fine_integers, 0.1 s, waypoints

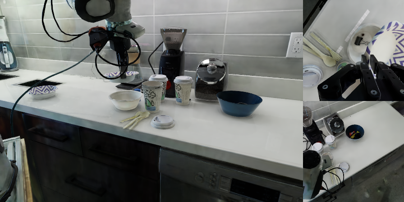R 467 139 166, 16 29 -94, 30 90 33, 10. Camera 131 -566 338, 52 78 -35, 83 -56 -1
46719,13887,16605,4958,29510,4830,979

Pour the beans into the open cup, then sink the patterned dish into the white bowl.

46934,13852,16525,4960,29565,4738,0
